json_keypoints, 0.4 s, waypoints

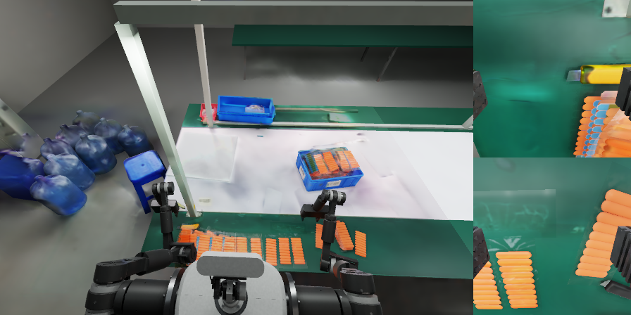R 473 -439 121, 0 1 -100, -2 -100 -1, 80. L 472 419 118, -3 -2 -100, 1 -100 2, 80. Camera -81 -24 1310, 66 3 -75, 4 -100 -1
{"right": {"points": [473.0, -440.2, 241.2, 474.2, -389.5, 121.5, 472.2, -489.4, 120.9]}, "left": {"points": [475.4, 422.1, 237.9, 472.6, 369.4, 119.1, 471.7, 469.3, 116.8]}}

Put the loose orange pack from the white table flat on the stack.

{"right": {"points": [428.5, -518.9, 214.9, 439.6, -471.1, 94.5, 417.3, -568.6, 95.3]}, "left": {"points": [475.5, 422.2, 237.9, 472.7, 369.4, 119.1, 471.7, 469.3, 116.8]}}
